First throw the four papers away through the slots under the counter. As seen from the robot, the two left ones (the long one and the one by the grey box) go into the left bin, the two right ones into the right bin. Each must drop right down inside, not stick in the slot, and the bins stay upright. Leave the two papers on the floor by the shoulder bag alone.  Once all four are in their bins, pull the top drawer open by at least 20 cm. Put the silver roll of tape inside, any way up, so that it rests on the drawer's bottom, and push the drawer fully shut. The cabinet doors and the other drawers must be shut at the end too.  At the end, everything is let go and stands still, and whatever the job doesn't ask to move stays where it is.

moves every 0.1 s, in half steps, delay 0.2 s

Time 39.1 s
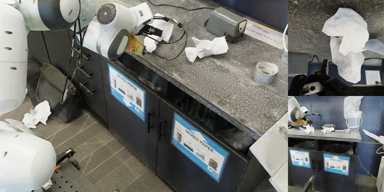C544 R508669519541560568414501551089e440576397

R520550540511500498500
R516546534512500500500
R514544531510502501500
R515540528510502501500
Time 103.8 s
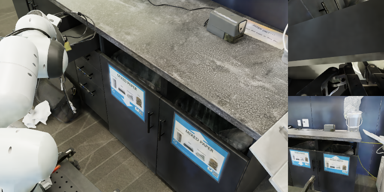C544 R392718558499582557407520470023e418625416

R493486511
R497490507
R502496503
R504502500
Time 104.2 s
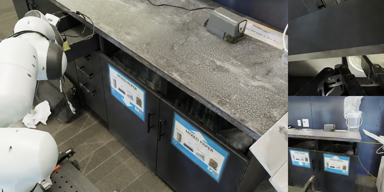C544 R391717559499581559407520470030e417627416

R505504497
R502504496
R502502496
hold
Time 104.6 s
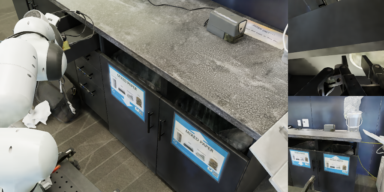C544 R391716560499581559407521470030e417628416

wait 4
R501484497
R501468497
R501442494
R502422492
R501414486
R501412478
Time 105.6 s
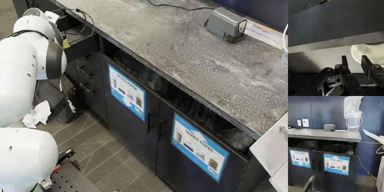C544 R391713561499580560407521470030e417625416

R496424467495504503500
R495436458496504505500
R492452444496508509505
R491462435497510514505
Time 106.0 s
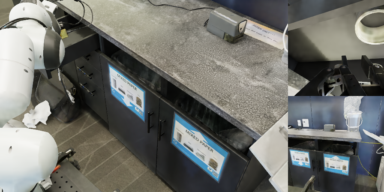C544 R391701562499579561407522470030e418617416

R489472420501514521510
R485480406503516524506
R480488388504518530513
R476490374505522532508
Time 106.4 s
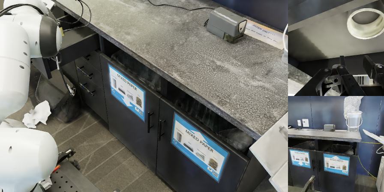C544 R389695557497580560405517474037e418606414

R472490362505522535514
R472488358504524537507
R473484360504524537512
R475484367503522536507
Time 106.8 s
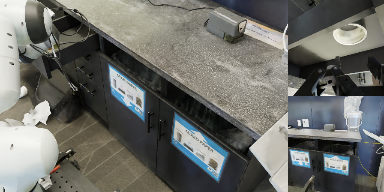C544 R386696544491576565401502484054e414594409

R478488380503520531510
R479494393502518529500
R485504411501514525506
R489514425502512522500
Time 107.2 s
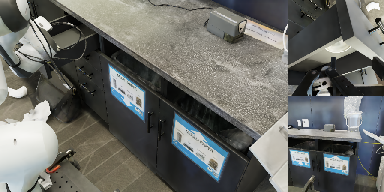C544 R383695529487572568401488494067e405586404

R495526442502510518500
R497536457502508515500
R498548473500504512500
R499556487501502509500
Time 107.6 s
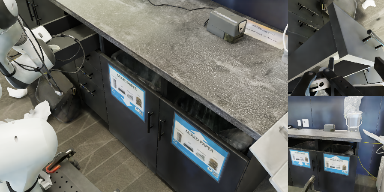C544 R382698520485571569402480500071e400584401

R500558496502500508500
R499554503504500507500
R498544508504498507500
R495536510504498507500
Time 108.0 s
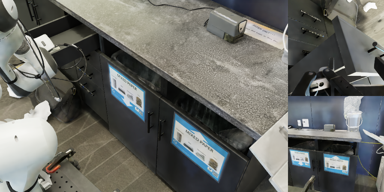C544 R384706517486571568402479502071e399588403

R490520511504498507500
R486510508505498509500
R483502506505498509500
R483500503504500510500
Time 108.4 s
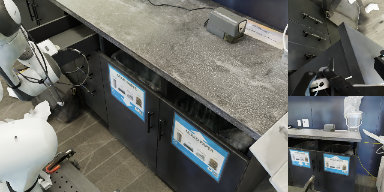C544 R386711518486571569402479502071e399592405

R485500502502500508500
R485500502502500508500
R487500501501498506500
R488502500
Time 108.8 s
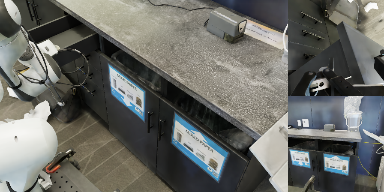C544 R385711519485571569403478502071e399593406

R492502498
R494502499
hold
hold
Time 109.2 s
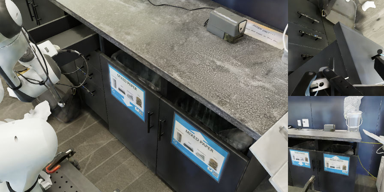C544 R384712519483570570403476501071e399594406

hold
R510500505500504500500
R519500512500506500500
R527500521502508499500
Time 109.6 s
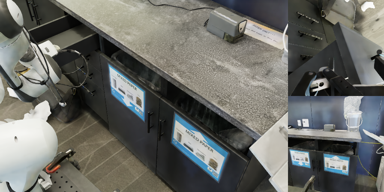C544 R384712519483570570403475501071e400594406

R533500527502510499500
R540502534503512498500
R546502540503514498500
R557502554503518498494
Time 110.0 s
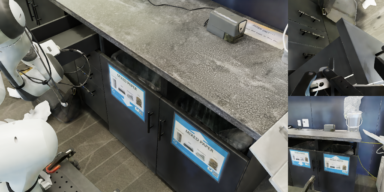C544 R387711521484569571403474503071e401595407

R570502568503522498493
R588500587505526497488
R603502599507530496493
R607502606507530496488
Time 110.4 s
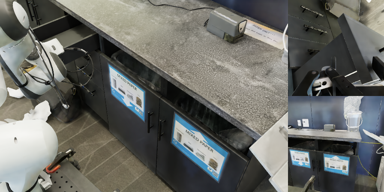C544 R391711525486567573404473507064e402597408

R608502607507532496493
R605502607507530496488
R604502605507530496493
R600502603507530496488
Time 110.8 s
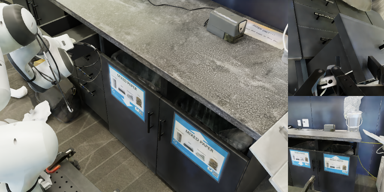C544 R405710539496565576406472519050e405604411

R601502600507530496494
R592502593507526496492
R588504587507524496500
R580504577505520497500
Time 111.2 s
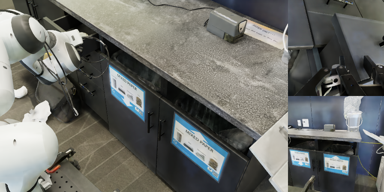C544 R417709552507562578409472530038e408613414

R574504572505518497500
R565504561504516495500
R558504553504514495500
R546504544502512496500
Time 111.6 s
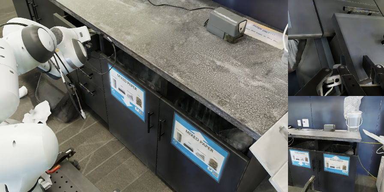C544 R428709561514560579412471537035e412623415

R535502537502510496500
R523502526501508497500
R513502518499506498500
R507502512
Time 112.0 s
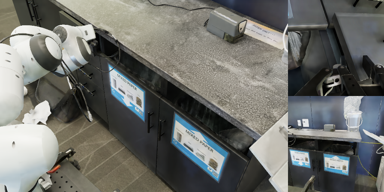C544 R434709566518559579413471541035e416630416

R505502509
R504500507
R503500505
R505500504
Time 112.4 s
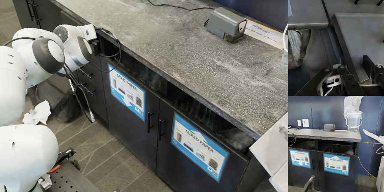C544 R435710568518558579414471541035e417633416

R504500502
hold
hold
hold
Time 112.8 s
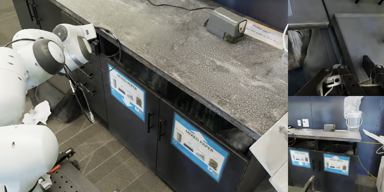C544 R435710568519559579414471543035e417634416

R504500502
R507500507501502497500
R512500512
R512500512
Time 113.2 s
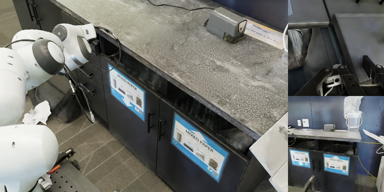C544 R436710569520559578414472543035e417635416

R515500512
R516500514503502501500
R517498513
R519498512504504502500
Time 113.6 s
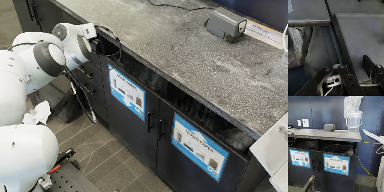C544 R437710570522559578414473544035e418637415

R519498512
R521498508
R525498506
R521498504
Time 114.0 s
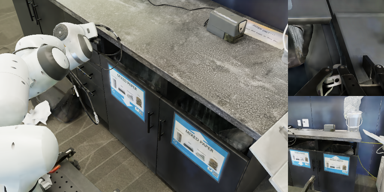C544 R438710571522558578415473545035e420640415

R520498502
R519498500
R519498500
R519498500
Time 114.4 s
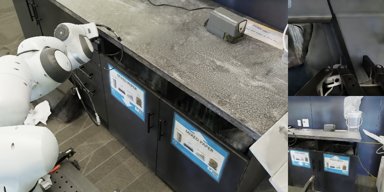C544 R439710572522558579414473544035e421642415

R519498500
R516498500
R514498501
R512498500
R503498482
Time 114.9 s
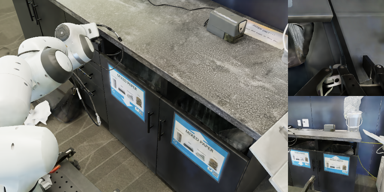C544 R439710572522558579415473544035e422642415

R491500463498500501500
R486498438498500501506
R476494419497500499506
R471486403497502499524
R472480393497502502519
R477478390497502502537
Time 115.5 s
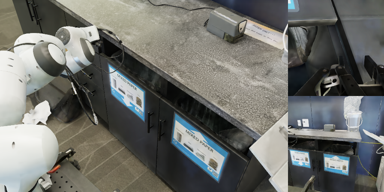C544 R439711567522557579414473543042e417635415

R481476389495502503528
R485480399495502503528
R482482410495502503520
R480486430497500502511
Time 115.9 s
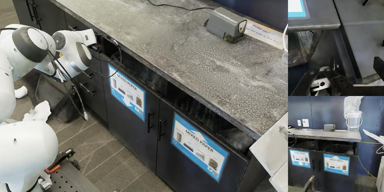C544 R438709558523556579414473544073e408624415

R479488447
R479490459
R480492468
R479492470
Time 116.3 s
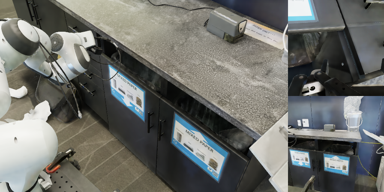C544 R438708551524558578415474545089e404618414

R483498473
R495508473
R506516475
R513518483
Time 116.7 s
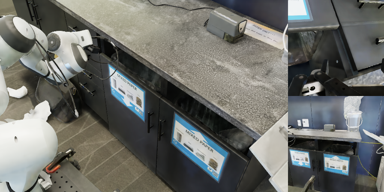C544 R435705550522557580414472543089e402615413

R511514491
R506508499
R501502506
R498500508
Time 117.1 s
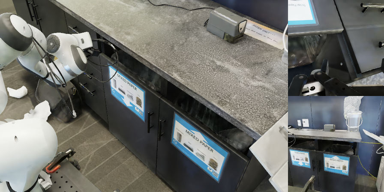C544 R436707547523558578415473545089e401613412

R498500508
R498500508
R498500508
R498500508
R500500507
R500502504
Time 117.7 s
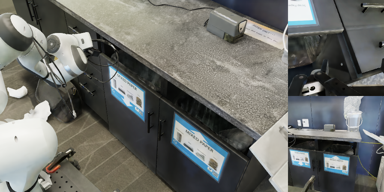C544 R436707547523558578415472545089e401613412

hold
R500504500
R500504500
R500504500
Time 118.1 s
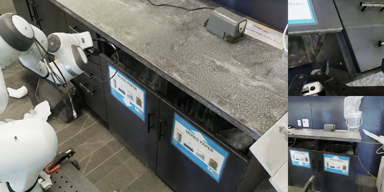C544 R436706548522558579415472544089e402613412

R500504500
R500504500
hold
hold
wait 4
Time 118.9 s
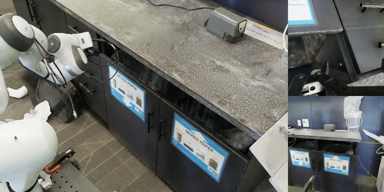C544 R436707548522558578414473544089e402614413

hold
hold
hold
hold
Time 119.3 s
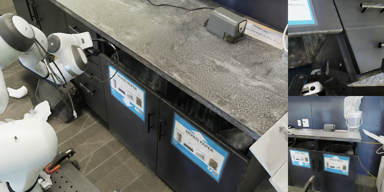C544 R435707548522558578414473544089e402614413

done
